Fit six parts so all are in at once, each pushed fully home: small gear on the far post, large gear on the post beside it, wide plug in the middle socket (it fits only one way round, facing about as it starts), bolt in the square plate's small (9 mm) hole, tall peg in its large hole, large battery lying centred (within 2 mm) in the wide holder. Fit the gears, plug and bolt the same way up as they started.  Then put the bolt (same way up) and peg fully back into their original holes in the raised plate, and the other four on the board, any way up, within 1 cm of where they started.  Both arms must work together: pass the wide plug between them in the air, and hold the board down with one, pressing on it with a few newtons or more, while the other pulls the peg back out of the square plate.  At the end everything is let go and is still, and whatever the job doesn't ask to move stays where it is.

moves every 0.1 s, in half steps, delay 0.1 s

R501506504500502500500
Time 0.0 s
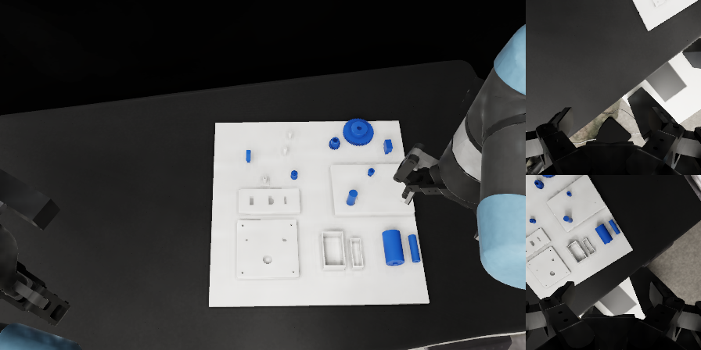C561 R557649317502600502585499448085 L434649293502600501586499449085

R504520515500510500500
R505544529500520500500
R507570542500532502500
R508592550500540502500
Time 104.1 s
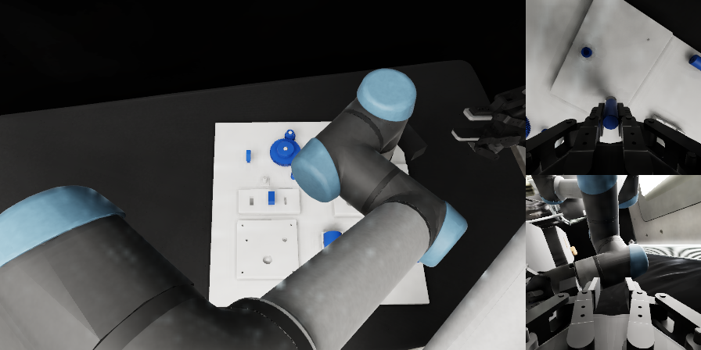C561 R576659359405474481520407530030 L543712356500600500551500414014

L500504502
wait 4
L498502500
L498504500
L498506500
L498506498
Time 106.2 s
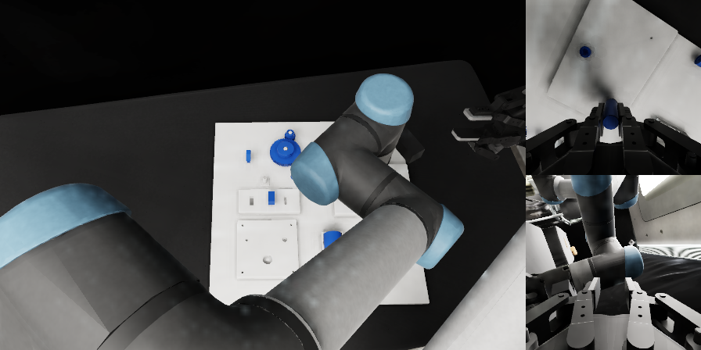C561 R576659359405474481520407530030 L542715356500600500551500414014

L500504500
L500506500
L500506500
L498506498
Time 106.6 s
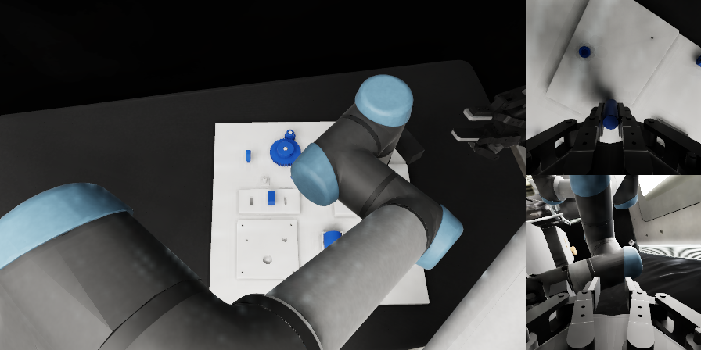C561 R576659359405474481520407530030 L542716356500600500551500414014

L498506498
L498508498
L500508500
L500508500
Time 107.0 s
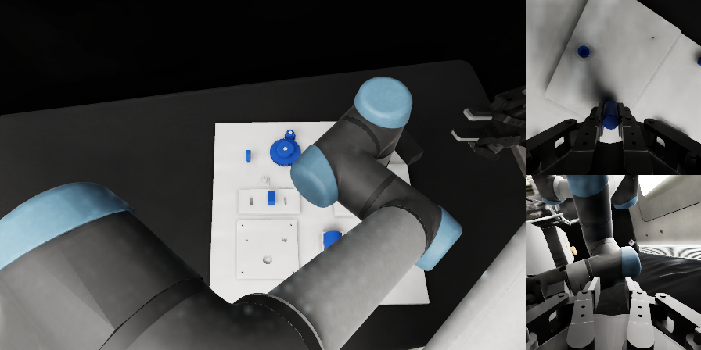C561 R576659359405474481520407530030 L542717356500600500551500414014

L500506500
hold
L498502498
L498502498
L500502500
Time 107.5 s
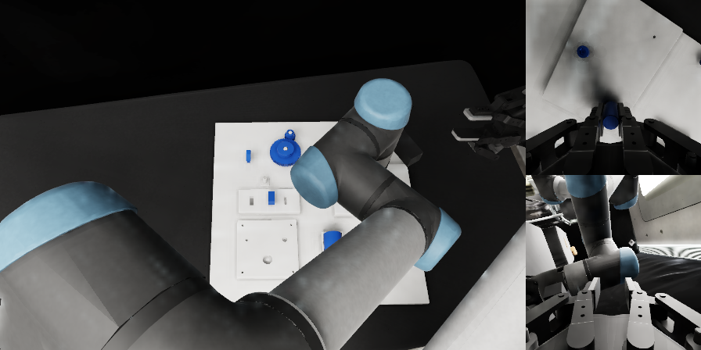C561 R576659359405474481520407530030 L542718356500600500551500414014

L500502500
hold
L498502498
L500502500
L500504500
L500504500
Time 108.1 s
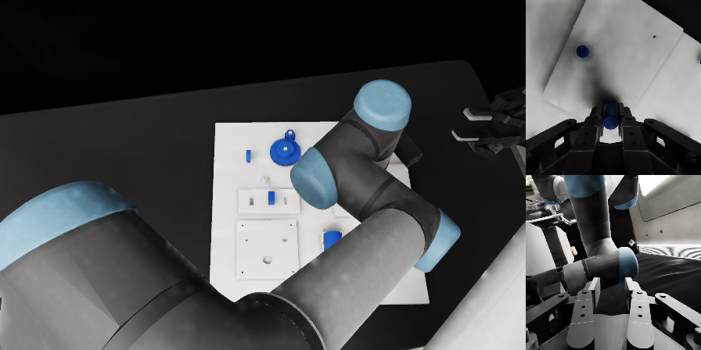C561 R576659359405474481520407530030 L542718356500600500551500414014

L498504498
L500500500
hold
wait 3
L500500500500500500514
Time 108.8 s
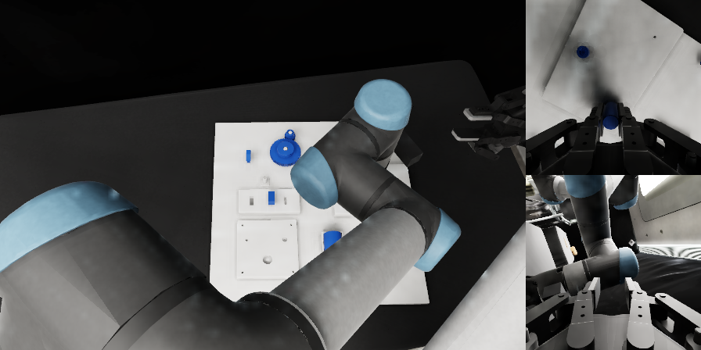C561 R576659359405474481520407530030 L542718356500600500551500414014

L500500500500500500514
L500496500500500500514
L500492500500500500506
L500476500
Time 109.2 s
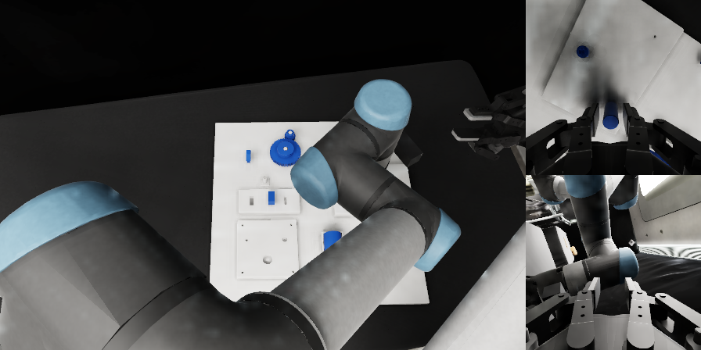C561 R576659359405474481520407530030 L542718356499600499551500414028

L502458500
L502446502
L502444502
L495442503
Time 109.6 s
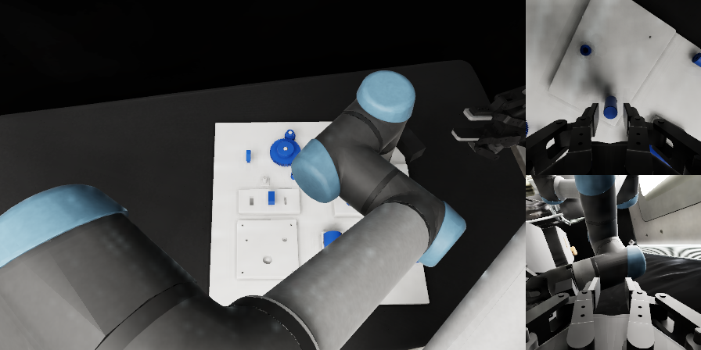C561 R576659359405474481520407530030 L542712356499600499551500414029

L487442504
L489460504
L495476503
L502488502
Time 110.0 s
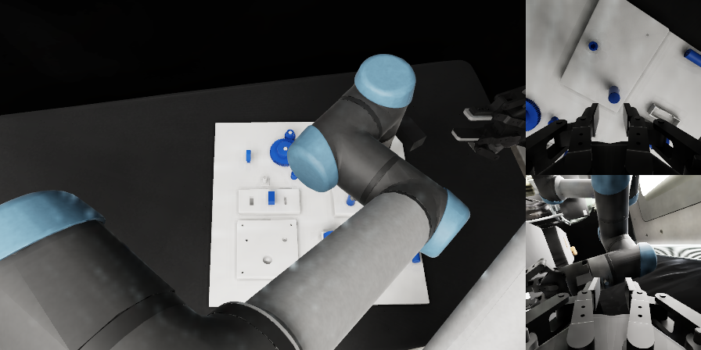C561 R576659359405474481520407530030 L540706356499600499551500414029

L502488502
L502490502
L502490502
L502492502
L502494500
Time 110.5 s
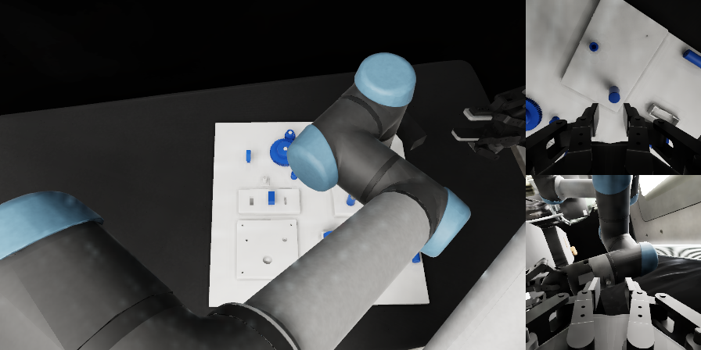C561 R576659359405474481520407530030 L540705356499600500551500414029

hold
hold
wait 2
L496502501500496500500
L481506503500484500500
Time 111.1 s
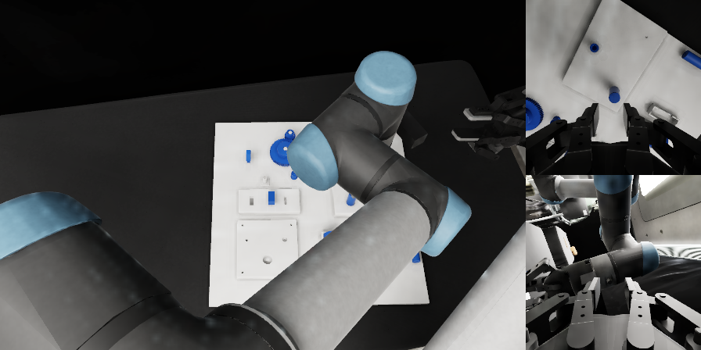C561 R576659359405474481520407530030 L540704357500600500552500414029

L463512506500468500500
L444516507500452500500
L430520509500442500500
L418524507500432500500
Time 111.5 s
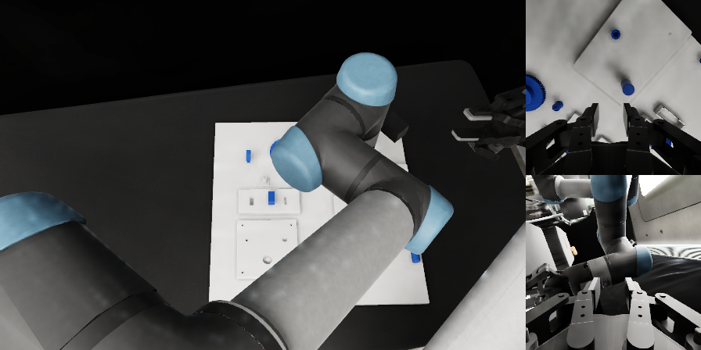C561 R576659359405474481520407530030 L532707358500600500572500431029

L412526506500428500500
L413526502500426500500
L415524500500428500500
L421522497500434500500
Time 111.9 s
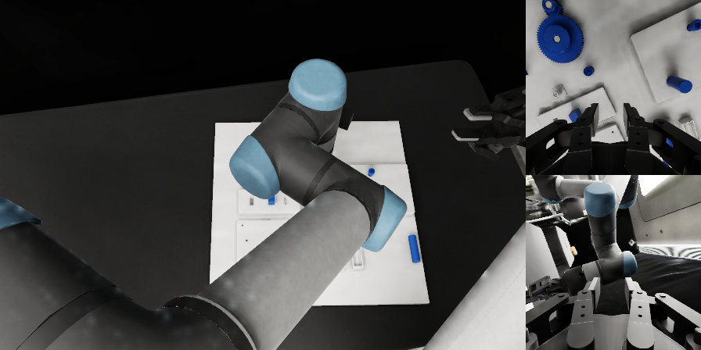C561 R576659359405474481520407530030 L516711359500600500596500471029

L432518497500444500500
L448514496500456500500
L466510496500472500500
L484506497500488500500
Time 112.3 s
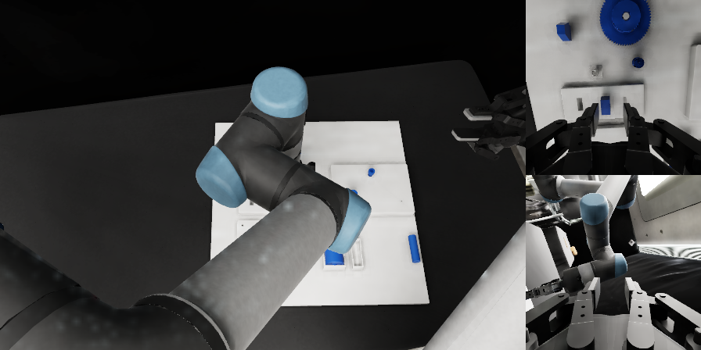C561 R576659359405474481520407530030 L506714358500600500600500501029

L494502499
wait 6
L500510500
L500518500
L500526500
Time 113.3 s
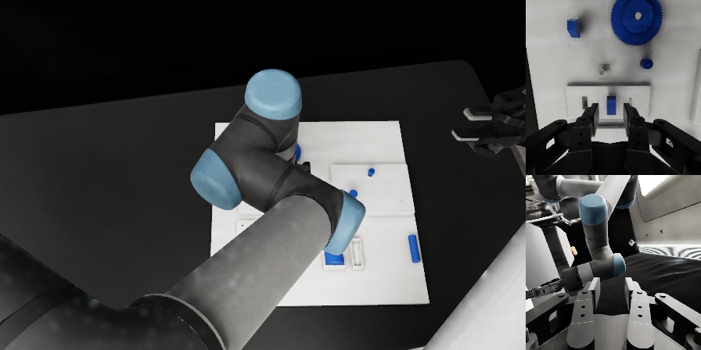C561 R576659359405474481520407530030 L505715358500600500600500501029

L500528498
L500526498
L500522498
L500516498
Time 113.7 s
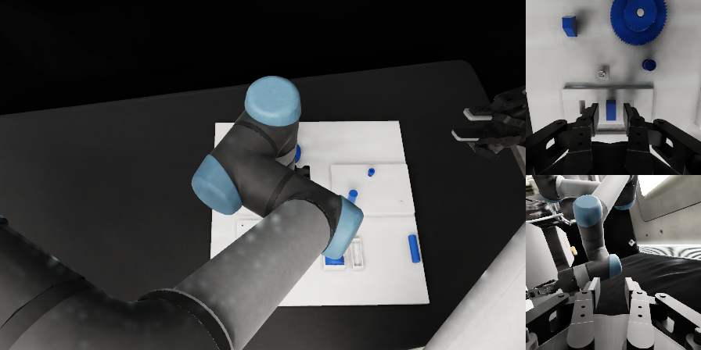C561 R576659359405474481520407530030 L505718358500600500600500501029

L500514498
L500510498
L500510498
L500508498
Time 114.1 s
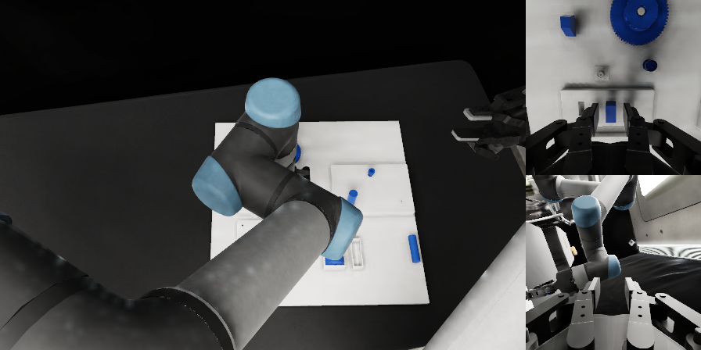C561 R576659359405474481520407530030 L505719358500600500600500501029

L500508498
L500504498498502502471
L500500498500502500471
L500498500500500500473
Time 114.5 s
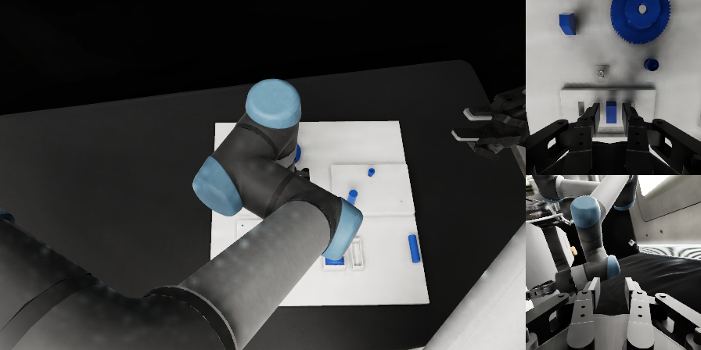C561 R576659359405474481520407530030 L505719358500600500600500501012

L500496500500500500488
L502496500500500500489
L502496502500500500489
L502494502
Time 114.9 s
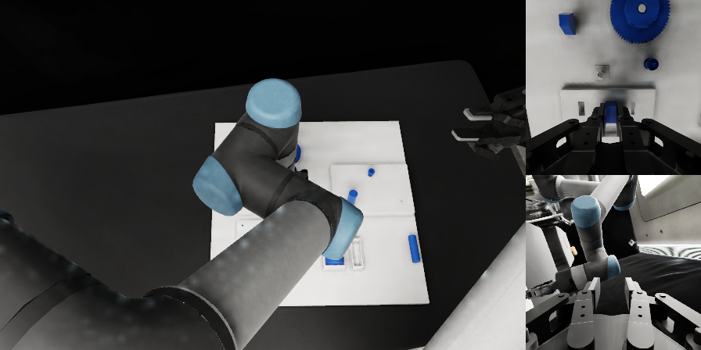C561 R576659359405474481520407530030 L505719358500600500600500501011

L500492502
L500480502
L502468502
L495444493
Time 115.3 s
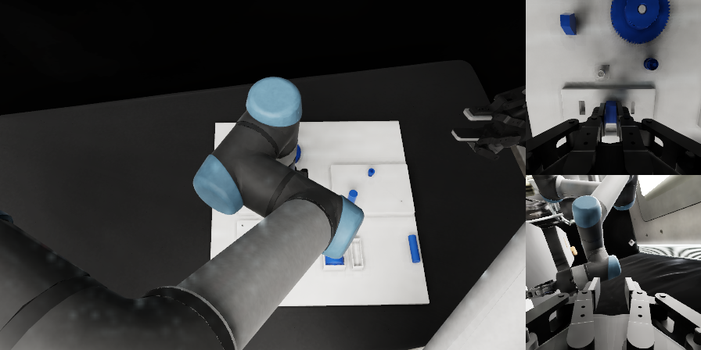C561 R576659359405474481520407530030 L505717358499600499600501501011

L486430484
L490444486
L495472495
L500494500
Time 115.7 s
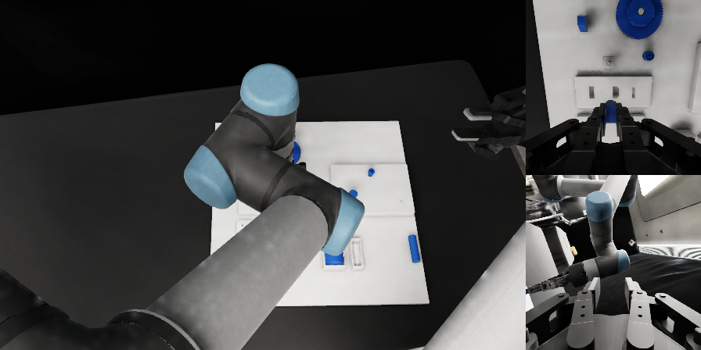C561 R576659359405474481520407530030 L503709356499600499600501501011

L500494500
L502494500
L502492502
L500494502
L500496500
hold
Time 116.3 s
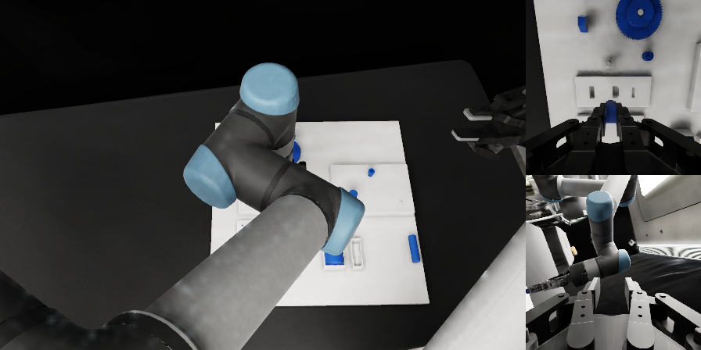C561 R576659359405474481520407530030 L503708356500600500600500501011

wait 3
L502500502500498498490
L505500505502492490490
L511498508502486478490
L516494513504478466490
L520486515503472456490
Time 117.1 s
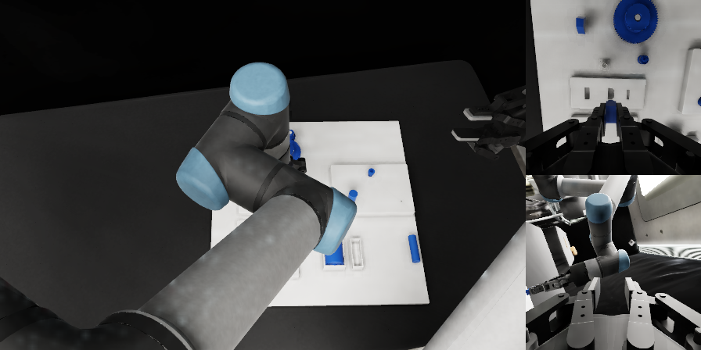C561 R576659359405474481520407530030 L505708357512599501599488509011

L519474517504468448490
L517460519503468442490
L512444516504468438490
L504428511502470436490
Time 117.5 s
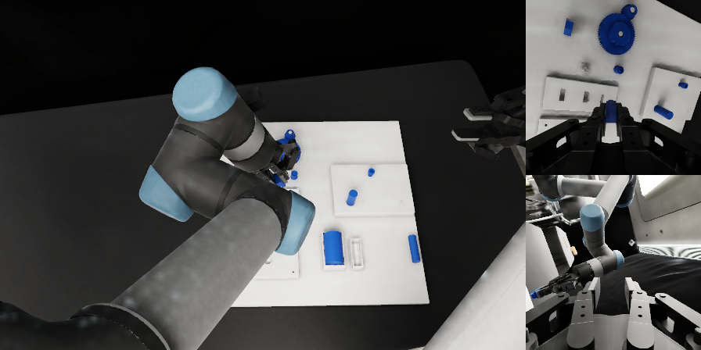C561 R576659359405474481520407530030 L509701360545589510585454527011

L494414499503476434490
L484404489503482434490
L474398475504488436490
L467398464503492442490
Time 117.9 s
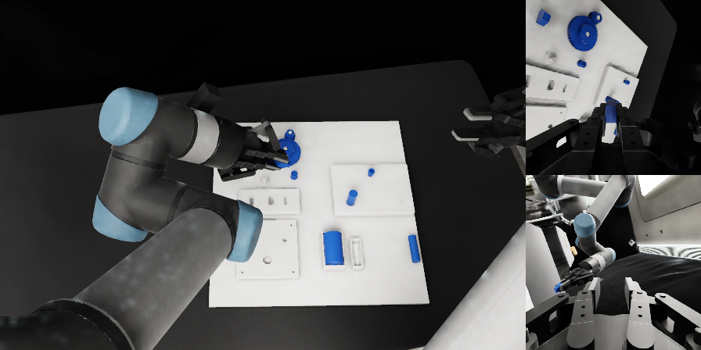C561 R576659359405474481520407530030 L507684359576562519554423535011

L463402451504498448490
L460412445504502454490
L461426441504504462490
L464440446503504470490
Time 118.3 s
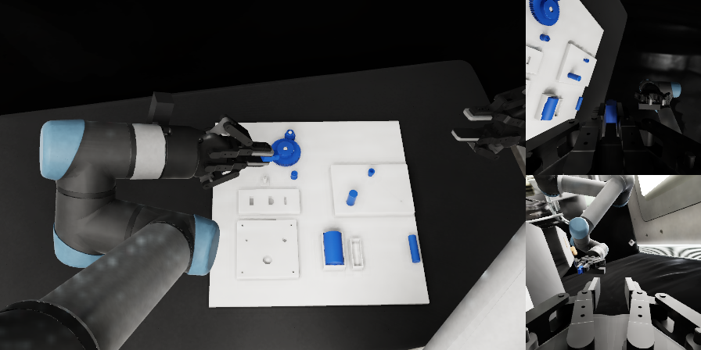C561 R576659359405474481520407530030 L500667349591535520528410532011

L473458455503504480490
L483476471502504488490
L492492487
L496500497
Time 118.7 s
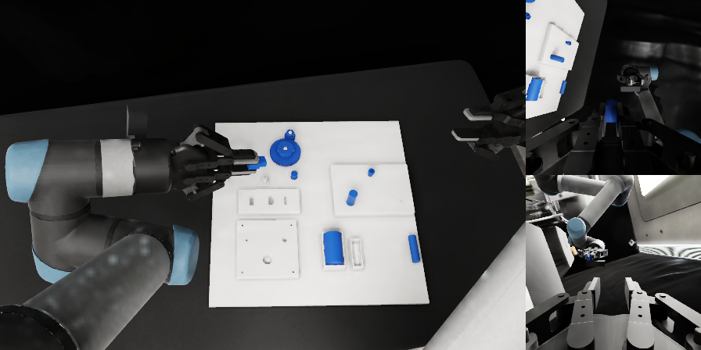C561 R576659359405474481520407530030 L497661343595526519520407530011

hold
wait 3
R467500503
R386502506500500502500
R284504497501500504500
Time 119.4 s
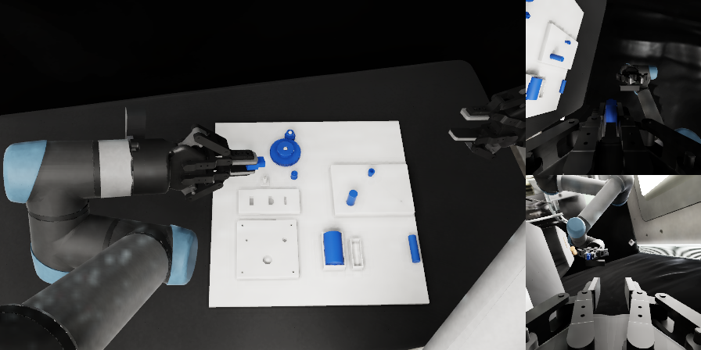C561 R569659360405473481520407531030 L497661343595526519520407530011

R213510471
R200516437
R242520415501498496500
R330516427
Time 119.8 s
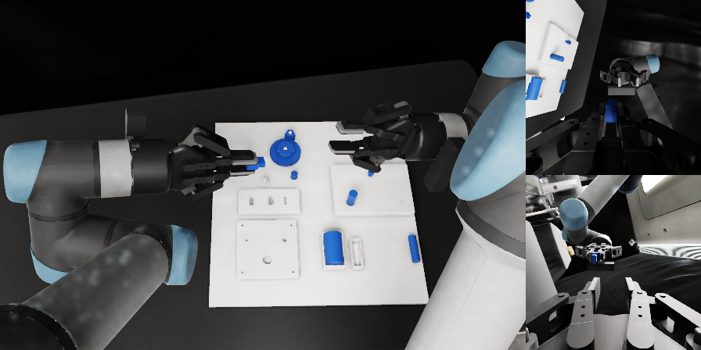C561 R517663351406472481521407530030 L497661343595526519520407530011

R423506463
R481498491
R500496498
R500496498
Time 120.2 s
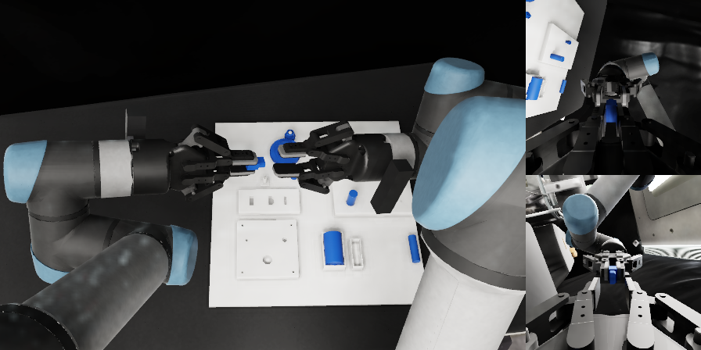C561 R508664346406473481520407530030 L497661343595526519520407530011

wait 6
R494500499
R490500498
R486498498
R488498500
R492500501
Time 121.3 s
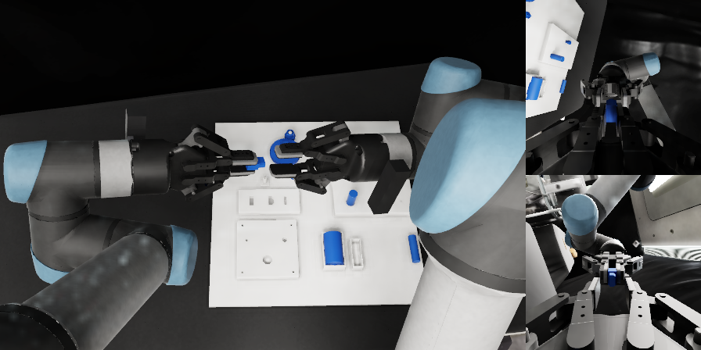C561 R506663346406473480520407530030 L497661343595526519520407530011

R494500501
R494500499
R492500499
R492500499
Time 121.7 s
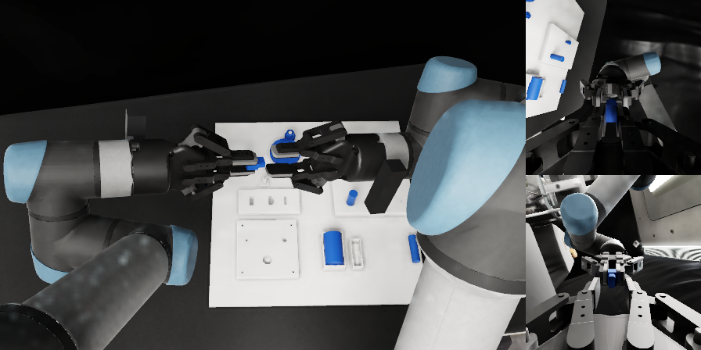C561 R505663346406473480520407530030 L497661343595526519520407530011

R492500499
R492500499
R496500499
R496500499
